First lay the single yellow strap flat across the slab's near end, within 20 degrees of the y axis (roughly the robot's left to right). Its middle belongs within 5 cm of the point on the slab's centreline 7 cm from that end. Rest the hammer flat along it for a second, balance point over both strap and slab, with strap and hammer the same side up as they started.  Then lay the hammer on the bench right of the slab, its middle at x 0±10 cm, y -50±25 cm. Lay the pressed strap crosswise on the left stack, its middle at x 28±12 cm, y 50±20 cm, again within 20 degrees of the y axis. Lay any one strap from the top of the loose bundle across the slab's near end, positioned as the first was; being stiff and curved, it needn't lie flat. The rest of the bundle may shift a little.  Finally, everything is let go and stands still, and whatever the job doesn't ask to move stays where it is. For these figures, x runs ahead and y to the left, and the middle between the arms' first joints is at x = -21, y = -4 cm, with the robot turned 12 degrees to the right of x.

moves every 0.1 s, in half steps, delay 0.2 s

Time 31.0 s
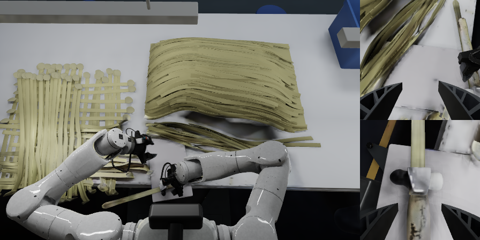C566 R490790292464593491474499597059e582693298 L472756327552584514527500404059e381694262

Re493488507
hold
hold
hold
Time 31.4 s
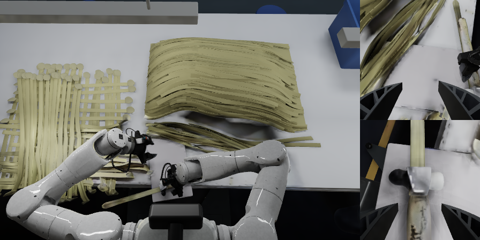C566 R490791291464593491474500597059e582693298 L472756327552584514527500404059e381694262

hold
R500502500500500500460
R500500500500500500460
R500500500500500500460
R500500500500500500470
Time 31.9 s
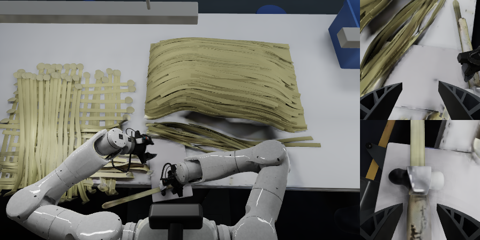C566 R490791291464593490474500597030e582693298 L472756327552584514527500404059e381694262

R500500500500500500470
R500500500500500500470
R518468502
R538436505500504500490
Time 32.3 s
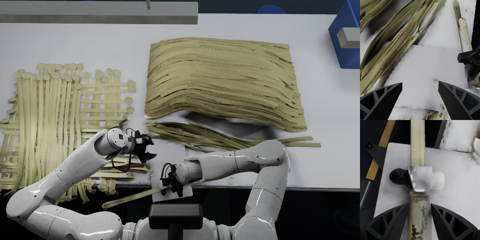C566 R490791291464593490474500597030e584691297 L472756327552584514527500404059e381694262

R569424510498508501490
R589430511500508503490
R603434513500510500490
R603434510500510500490
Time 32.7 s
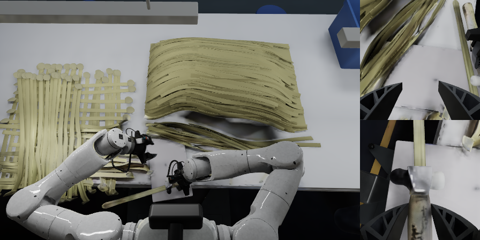C566 R502778293463593491478500597030e595683290 L472756327552584514527500404059e381694262

R600434513501510502490
R600436513501510502490
R600434513500510500490
R601434514500510500490
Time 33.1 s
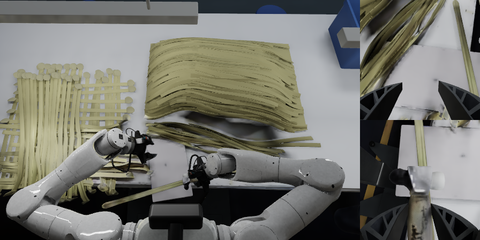C566 R523765295463593493483501599030e611674271 L472756327552584514527500404059e381694262

R598434516501510502490
R598434516502510503490
R588442516502510503490
R579448518503510500490
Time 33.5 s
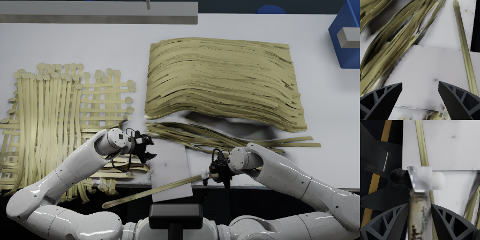C566 R544752297463593494488502599030e620675248 L472756327552584514527500404059e381694262

R544468510503506500490
R513488508
hold
hold
